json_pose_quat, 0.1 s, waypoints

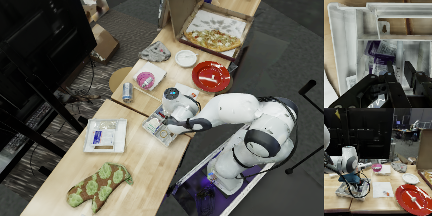R 378 61 30, 2 -6 -100, -18 98 -7, 23. Camera 19 429 1169, 36 -30 -89, -64 -77 0
{"arm": {"position": [0.378, 0.061, 0.030], "rotation": [0.005, -0.090, 0.995, -0.032], "gripper": 0.023}}

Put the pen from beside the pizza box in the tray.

{"arm": {"position": [0.377, 0.062, 0.068], "rotation": [0.002, -0.092, 0.995, -0.033], "gripper": 0.022}}
